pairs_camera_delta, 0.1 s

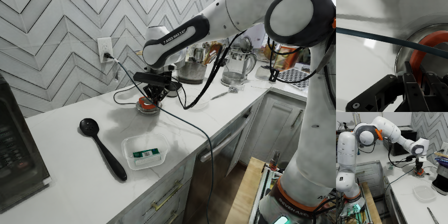R -58 -39 855, -3 86 51, -92 -22 31, 12. Camera 477, 6 -84 -54

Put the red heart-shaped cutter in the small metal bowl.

position x=-8 y=+2 z=+6 rotation rx=-0.5 ry=-1.1 rz=+1.0 grip=+24
